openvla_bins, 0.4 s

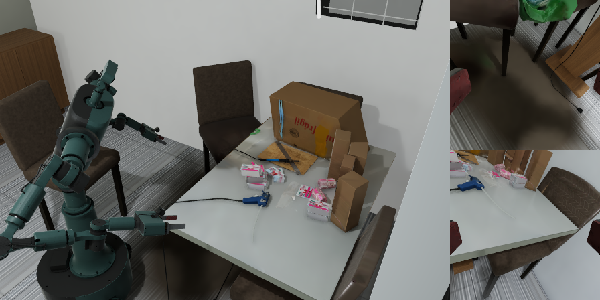R -174 263 1460, 90 5 43, 42 16 -89, 86. L -367 -56 2360, 77 46 44, 32 33 -89, 86. Base. Head 0 38. Camera 1271, 0 -83 -56

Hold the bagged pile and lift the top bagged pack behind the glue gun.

118 102 171 97 44 112 255 128 128 128 128 128 128 255 128 128 128 128 128
